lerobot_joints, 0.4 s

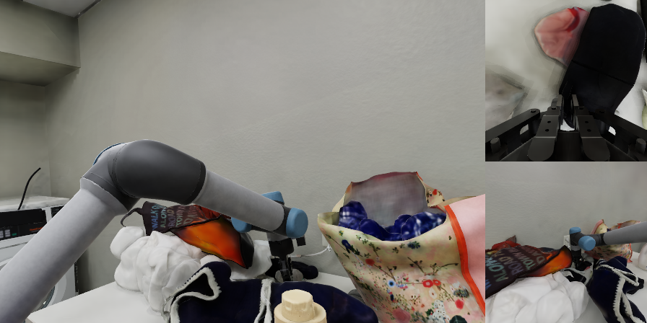R joints -182 -43 68 -117 -100 53, 778 58 33, 3 -18 -98, -83 -56 7, 9. Camera 31 -507 444, 71 71 -1, 70 -71 -6
{"j1.pos": -182.5, "j2.pos": -43.4, "j3.pos": 68.3, "j4.pos": -117.3, "j5.pos": -100.0, "j6.pos": 52.8, "grip.pos": 11}

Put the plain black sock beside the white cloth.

{"j1.pos": -182.5, "j2.pos": -44.5, "j3.pos": 67.3, "j4.pos": -115.3, "j5.pos": -99.9, "j6.pos": 52.8, "grip.pos": 0}
